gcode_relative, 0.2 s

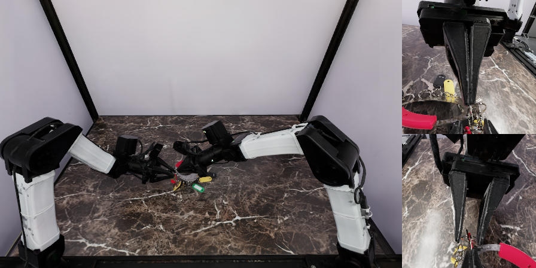R 290 72 93, -6 86 -50, 100 3 -6, 2. L 287 107 76, -14 -98 -17, -98 11 17, 19. Camera -171 2 656, 76 0 -65, -1 -100 0

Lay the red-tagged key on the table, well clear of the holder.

T1 G91 G1 X0.5 Y0.1 Z0.3 A0.1 B-0.1 C0.0 S0.0
T2 G91 G1 X0.4 Y0.0 Z0.3 A1.0 B8.3 C-0.4 S18.2
